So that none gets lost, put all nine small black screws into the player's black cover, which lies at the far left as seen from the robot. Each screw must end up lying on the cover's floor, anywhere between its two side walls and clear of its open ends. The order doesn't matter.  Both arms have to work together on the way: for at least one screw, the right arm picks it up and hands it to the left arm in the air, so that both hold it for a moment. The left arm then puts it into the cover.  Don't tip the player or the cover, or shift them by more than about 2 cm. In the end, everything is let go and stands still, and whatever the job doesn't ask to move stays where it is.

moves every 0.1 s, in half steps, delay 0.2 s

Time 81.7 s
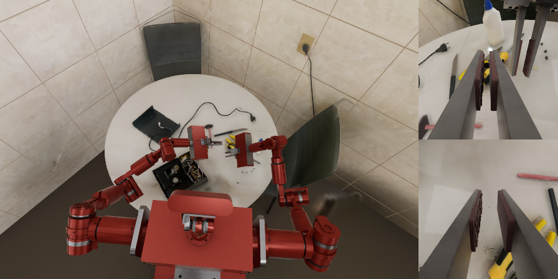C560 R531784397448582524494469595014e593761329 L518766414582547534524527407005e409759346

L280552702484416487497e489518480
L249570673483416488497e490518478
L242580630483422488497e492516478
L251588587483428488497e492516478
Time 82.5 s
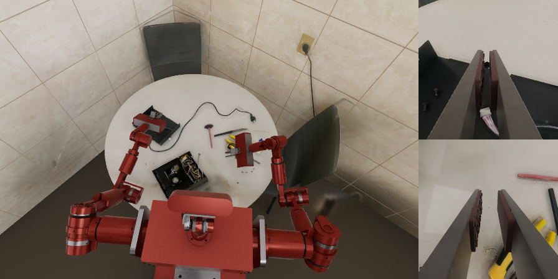C560 R531784397448582524494469595014e593761329 L426793469521552583597500476005e405765339

L494504499
hold
hold
hold
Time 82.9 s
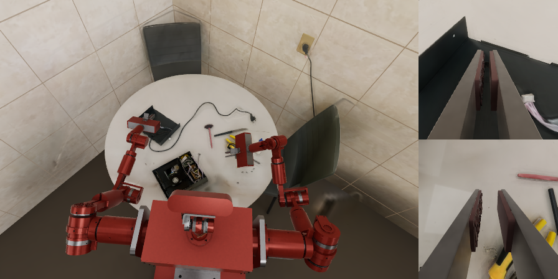C560 R531784397448582524494469595014e593761329 L422796469517553583598500480005e405765338

L499514498
L500524500
L500528500
L500516500
L499510498
L500508500
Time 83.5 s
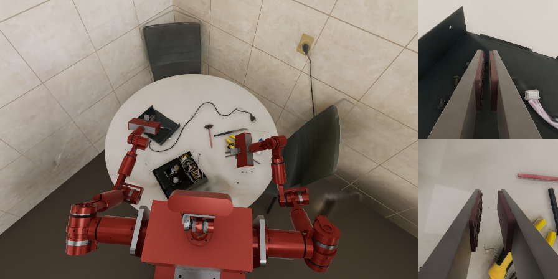C560 R531784397448582524494469595014e593761329 L422800469517553583598500480005e405766338

L500506500500500500514
L500502500500500500508
hold
hold
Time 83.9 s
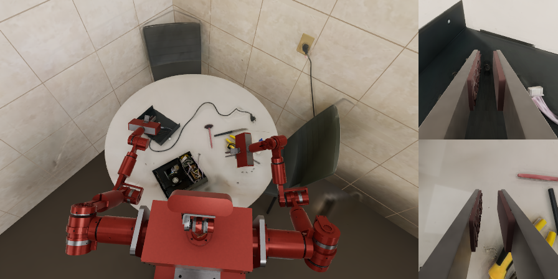C560 R531784397448582524494469595014e593761329 L422801469517553583598500480014e405766337

hold
hold
hold
L500484500
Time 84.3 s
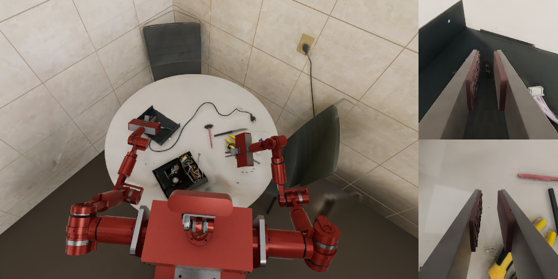C560 R531784397448582524494469595014e593761329 L422801469517553583598500480013e405766337

L500468500
L500450500
L500436500
L500460500
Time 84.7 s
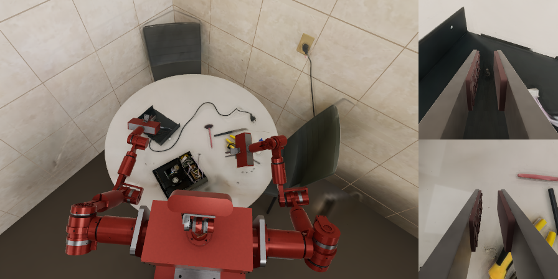C560 R531784397448582524494469595014e593761329 L422796469517553583598500480013e405766338

L500490500
hold
hold
hold
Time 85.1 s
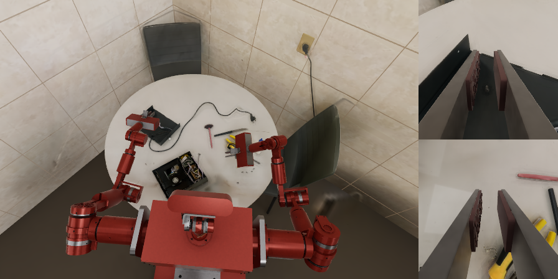C560 R531784397448582524494469595014e593761329 L422789469517552583598500480013e405765339

R502512483495500494500e498500501
R513540443481504477500e497502500
R536566401469510458500e497502500
R560572377464516447500e497504497
R578560380470522442500e499504498
R575540403480520447500e499502498
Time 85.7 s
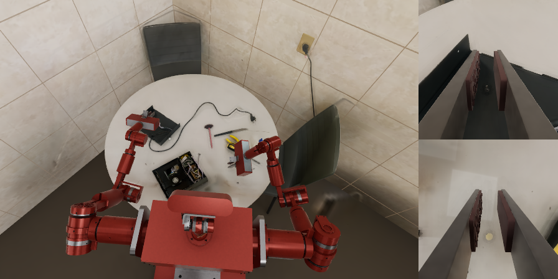C560 R539797378474596508497491600014e592761329 L422789469517552583598500480013e405765339

R553518441489514465500e498500501
R522504480497506487500e500500500
R505500496
hold
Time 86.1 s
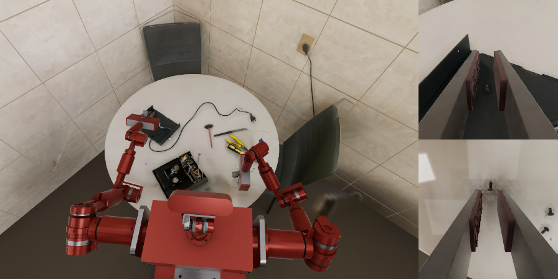C560 R550802364501600500507500600014e592762329 L422789469517552583598500480013e405765339

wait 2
R498502501
R498504501
R500506500
R500506500500502500500
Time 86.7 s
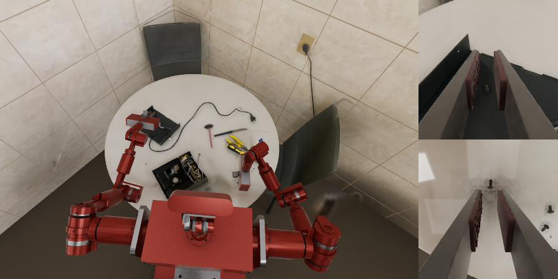C560 R550802365500600500507500600014e592762329 L422789469517552583598500480013e405765339

R497504500
R497504500
R500504500500502500500
R500504500
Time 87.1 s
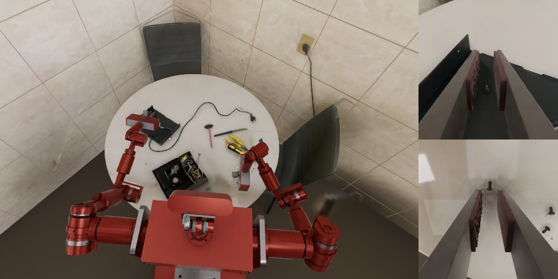C560 R549803365500600500508500600014e592762328 L422789469517552583598500480013e405765339

R499504498500502500500
R497506500
R498506501500502500500
hold
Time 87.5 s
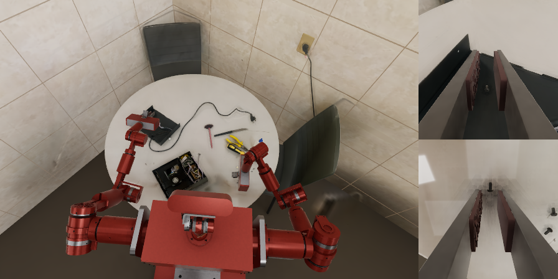C560 R549803365500600500509500600014e592762328 L422789469517552583598500480013e405765339

R500504500
R499506498
R499506498
R500504500
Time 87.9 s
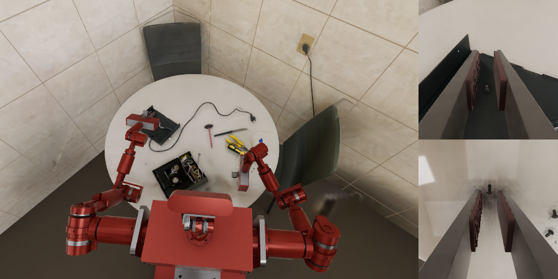C560 R549804365500600500510500600014e592763328 L422789469517552583598500480013e405765339

R500500500
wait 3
R500500500500500500486
R500502500500500500486
hold
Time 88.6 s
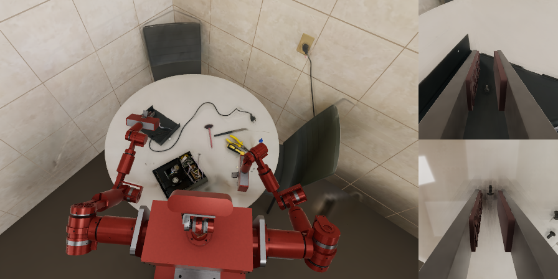C560 R549804364500600500510500600004e592763328 L422789469517552583598500480013e405765339

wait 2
R500492503
R501484502
R500478500
R500472500
R500484500
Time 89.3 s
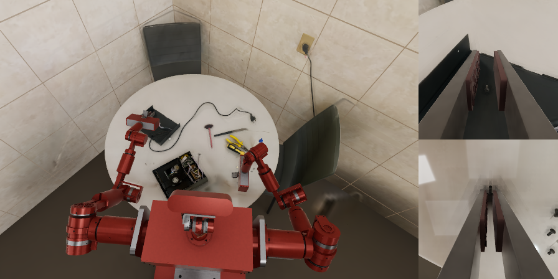C560 R550803364501600500510500600004e592762328 L422789469517552583598500480013e405765339

hold
hold
hold
R491498508501498504496e500500500
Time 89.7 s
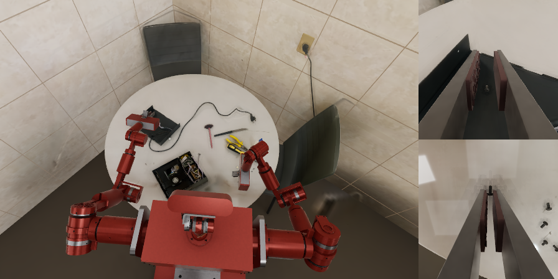C560 R550800364501600500510500600004e591761329 L422789469517552583598500480013e405765339

R473494530504490517496e500500500
R455486555511484532496e504500499
R443474575517480540496e504500499
R441460592522480546496e503498500
R447448600527484545496e506498501
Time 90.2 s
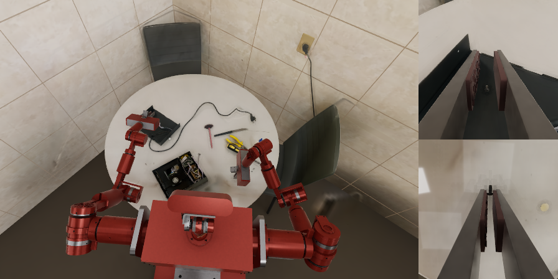C560 R540797375479598507499493600004e592761329 L422789469517552583598500480013e405765339

R462446596529488538496e506498501
R476452579525492531496e504500499
R489470547515498519496e504500499
R498488517506500508496e502500499
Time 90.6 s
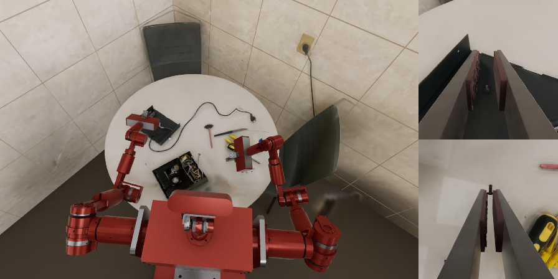C560 R531786395451584522494471596004e592761329 L422789469517552583598500480013e405765339

R501498504
hold
hold
hold
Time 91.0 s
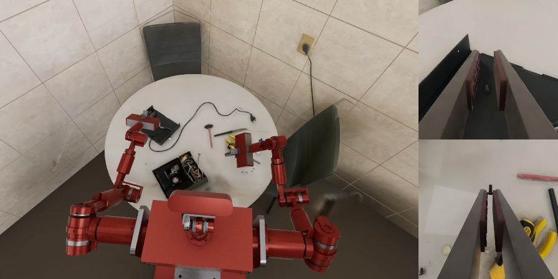C560 R531785397448582524495469595004e593761329 L422789469517552583598500480013e405765339

L514494501500504500500e497498503
L551482500504516502500e497496505
L600466493509528505500e498496507
L647452484513540507500e496492511
L678448466516550510500e495488517
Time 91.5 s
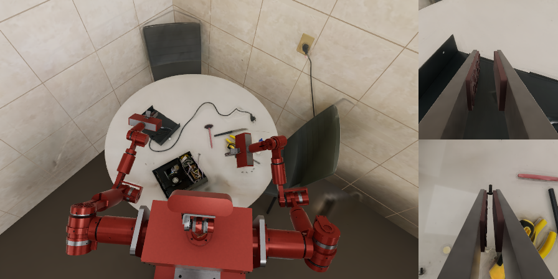C560 R531785397448582524495469595004e593761329 L433787468525551582595502469013e404764340

L700452438517558512500e497486518
L716460407516564513500e495484519
L710476378514566511500e498484520
L700488350514568511500e497484518
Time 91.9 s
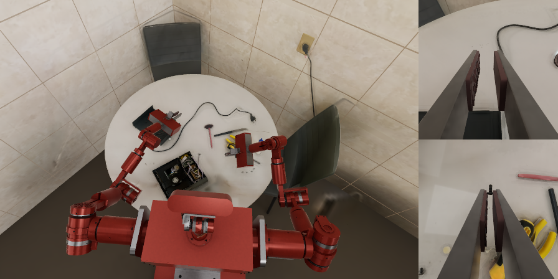C560 R531785397448582524495469595004e593761329 L476777455555545570573515433013e403762343

L677504330512566511500e498486517
L643516330509560511500e500486516
L614524333506554511500e500488513
L580526355503544507500e500490510
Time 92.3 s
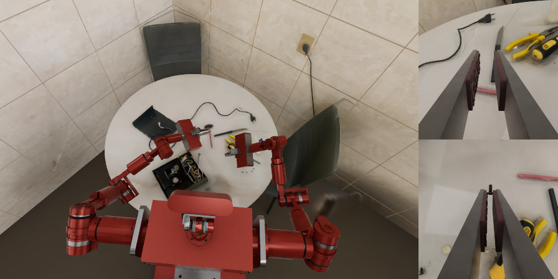C560 R531785397448582524495469595004e593761329 L515777421579546541531527409013e403759347

L551524389502532506500e499494506
L527514434503518503500e500496503
L509504477500508500500e498498501
hold
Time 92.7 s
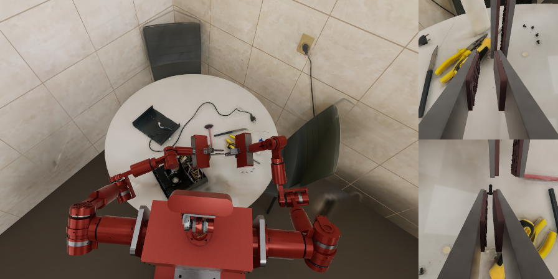C560 R531785397448582524495469595004e593761329 L527781396585549521507530405013e403757349

hold
hold
hold
L502500499
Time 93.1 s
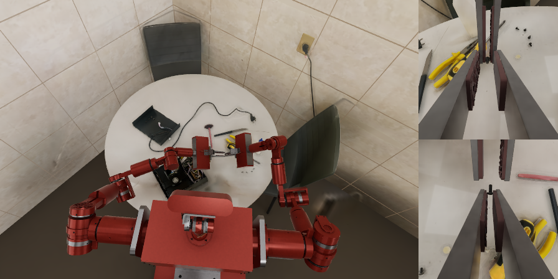C560 R531785397448582524495469595004e593761329 L527781396585548520506530405013e404758348

L503502500
L504504502e522522477
L504504502e527528470
L505506496
L504504499
L503502500
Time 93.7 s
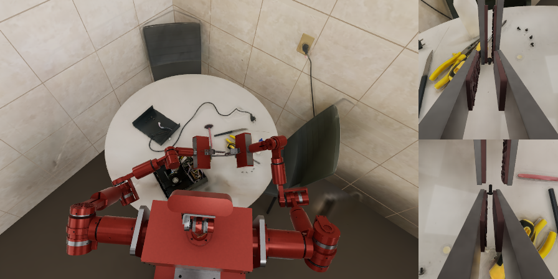C560 R531785397448582524495469595004e593761329 L528781397585548520506530405013e407760345

L503502500e519516482
L506504501e524518478
L506504498
L504502499
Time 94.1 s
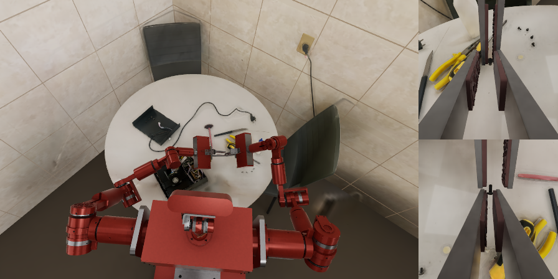C560 R531785397448582524495469595004e593761329 L529782397585548521506530405013e409762344

hold
hold
hold
hold
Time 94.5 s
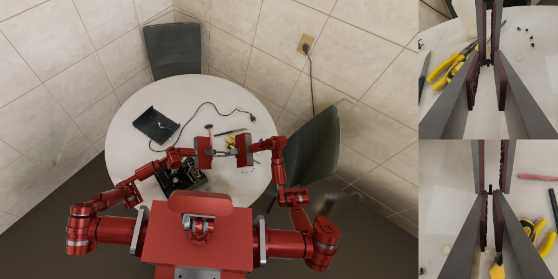C560 R531785397448582524495469595004e593761329 L529782397585548520506530405013e410762343

hold
L500502500500500500488
L500502500500500500488
hold
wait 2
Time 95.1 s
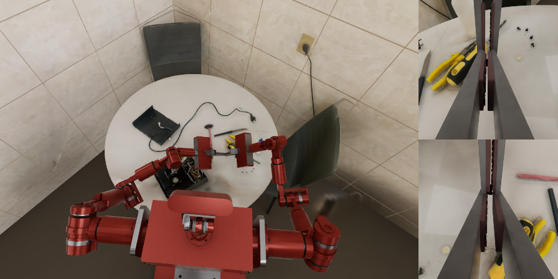C560 R531785397448582524495468595004e593761329 L530782397585548520506530405001e410762343

hold
hold
hold
hold
R500498500500500500514
R499500498500500500510
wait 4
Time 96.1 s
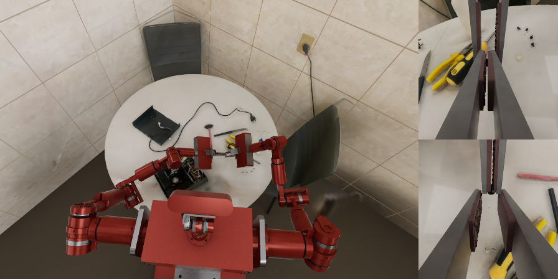C560 R531785397448582524494469595014e593761329 L529782397585548520506530405001e410762343

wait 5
L499476493
L499456486
L486430501
L473410517
L481440515
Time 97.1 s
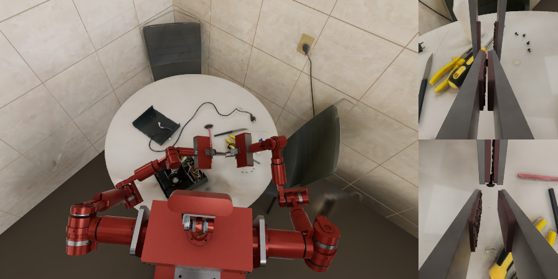C560 R531785397448582524494469595014e593761329 L528775395585549519505529405001e410761344

L495486504
Le505506493
hold
hold
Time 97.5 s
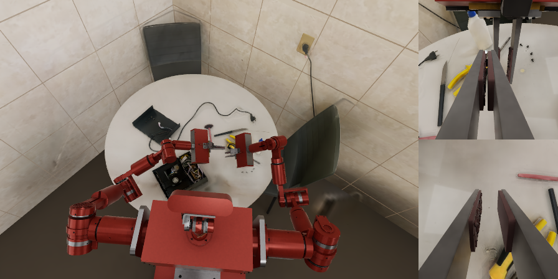C560 R531785397448582524494469595014e593761329 L526766397585548520506530405001e409758348

hold
hold
L493498516499494498500e501504494
L472498564497478493500e497510490
L441500620493458488500e492518481
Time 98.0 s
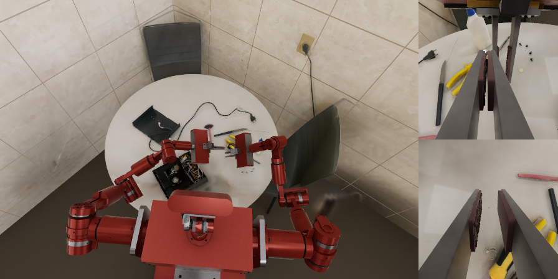C560 R531785397448582524494469595014e593761329 L525766399585548522507530405001e409759346

L400508662489442483500e490524475
L351524688488430479500e485530466
L306544686488424479500e484534459
L270562667488422479500e485534456
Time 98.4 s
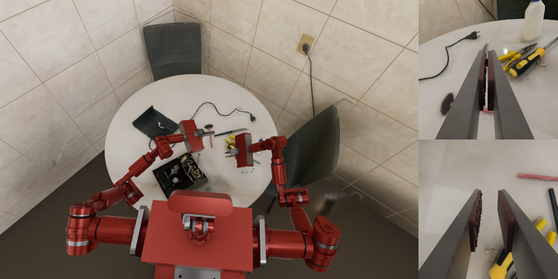C560 R531785397448582524494469595014e593761329 L504768432576540552548519415001e407763342

L250576634490424482500e485532453
L246586596493428485500e488530453
L262586557494438489500e490526456
L303572524495452494500e492520465
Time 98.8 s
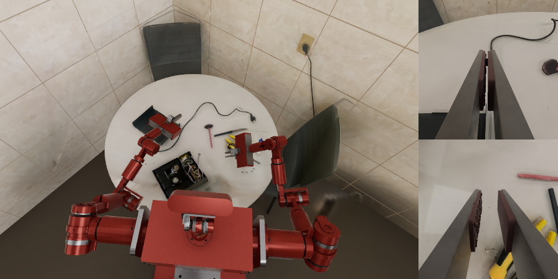C560 R531785397448582524494469595014e593761329 L452782462541536584589504454001e404769333

L347560506496464495500e494514471
L413536498499480498500e496508483
L467516498499492498500e499504493
L494504499
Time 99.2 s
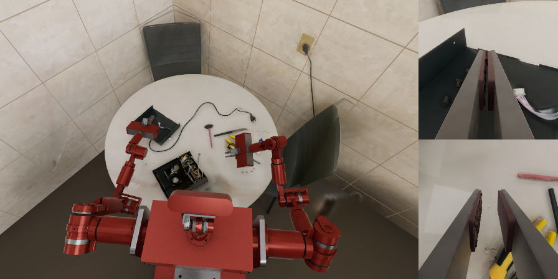C560 R531785397448582524494469595014e593761329 L419795465518537591598500481001e403772327

hold
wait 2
L499514498
L499526498
L500526500
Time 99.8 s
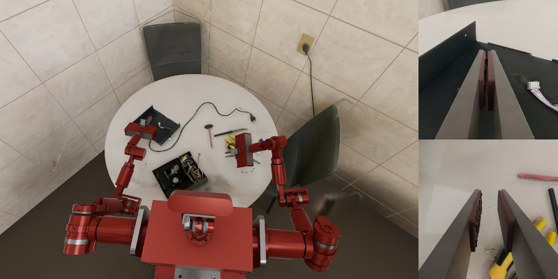C560 R531785397448582524494469595014e593761329 L418796465518537591598499481001e403773326

L500516500
L500510500
L500508500
L500506500501500502514
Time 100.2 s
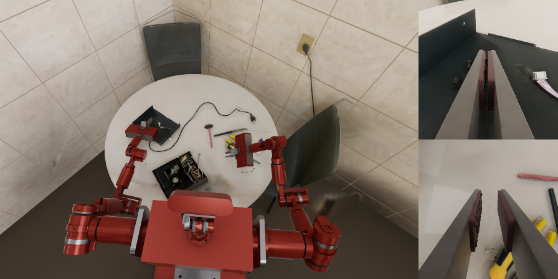C560 R531785397448582524494469595014e593761329 L418800465518537591598499481001e403773326

L500502500501500502511
hold
hold
hold
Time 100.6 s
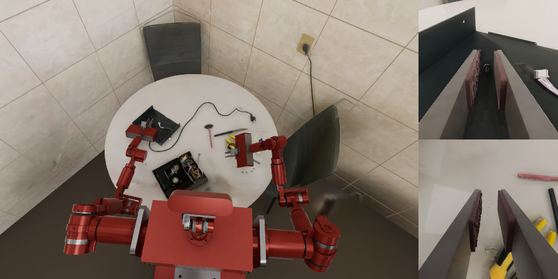C560 R531785397448582524494469595014e593761329 L418801465518537591598499481012e403773326

hold
L500484500
L502468499
L500450500
L500438500
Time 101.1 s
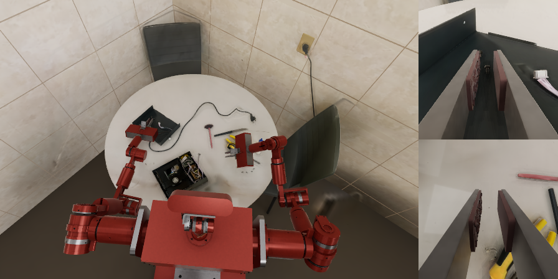C560 R531785397448582524494469595014e593761329 L418798465517537591598499481012e403773326

L499462498
L500490500
hold
hold
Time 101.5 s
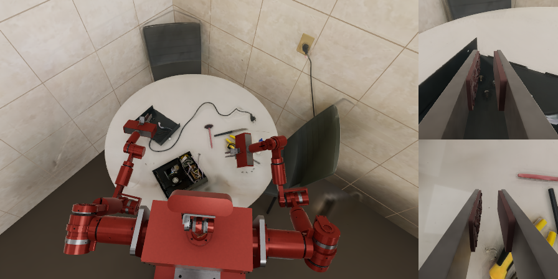C560 R531785397448582524494469595014e593761329 L418789465517536592598500481012e403772327

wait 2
R516512495494504492500e501498502
R558544476483514475500e505498503
R607570457469526458500e511498501
R640574440461536449500e513498503
